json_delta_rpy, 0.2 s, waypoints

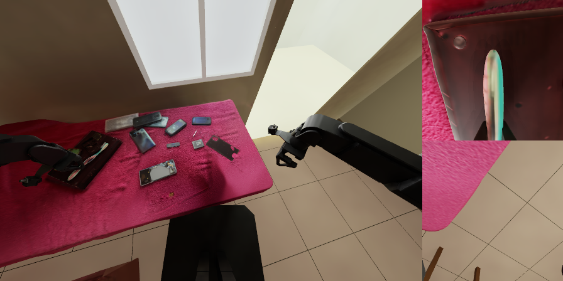R 436 -273 112, 0 0 -100, 79 -61 0, 99. L 404 565 51, 0 0 -100, 40 92 0, 9. Base. Camera 220 24 563, 53 -1 -85, 0 -100 1

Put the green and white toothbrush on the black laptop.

{"right": {"rotation": {"roll": -0.1, "pitch": 0.0, "yaw": 0.0}}, "left": {"position": {"x": -3.6, "y": -2.3, "z": -5.7}, "rotation": {"roll": -0.2, "pitch": 0.4, "yaw": 0.0}, "grip": 0.03}}
